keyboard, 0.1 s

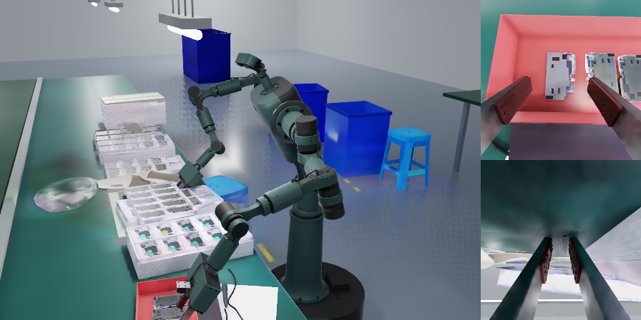R -298 856 1931, -68 69 -26, 35 0 -93, 17. L -153 794 1004, -53 84 -9, -18 0 98, 60. Base. Head 11 62. Camera 871, 0 34 94, 100 0 0

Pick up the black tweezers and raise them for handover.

R> s1 x1 L> x1
